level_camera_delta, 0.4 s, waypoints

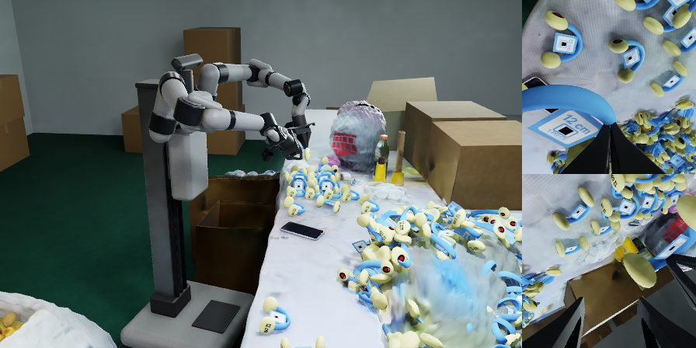R 140 541 1711, 51 64 57, -26 -52 81, 43. L 182 557 1849, 24 96 -16, 86 -14 48, 0. Camera 820, 0 34 94, 100 0 0

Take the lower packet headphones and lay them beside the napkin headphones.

R471491549472464475501 L500500500500500500499
